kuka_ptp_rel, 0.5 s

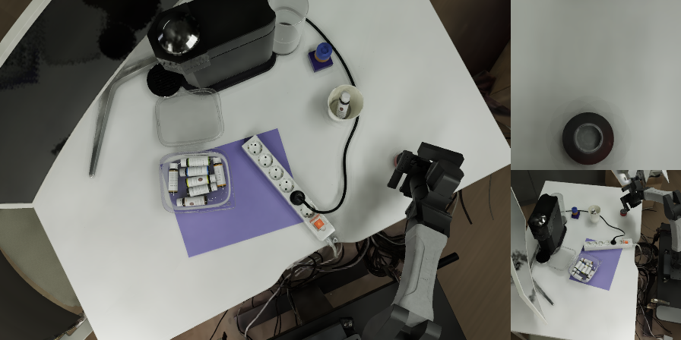R joints -50 121 90 -24 -4 -7, 326 -380 92, 42 -39 -82, -68 -74 1, 74. Camera 442 -9 1303, 5 -3 -100, -42 -91 0

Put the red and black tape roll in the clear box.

PTP_REL {A1 0.43, A2 10.44, A3 10.04, A4 0.86, A5 0.00, A6 0.13}
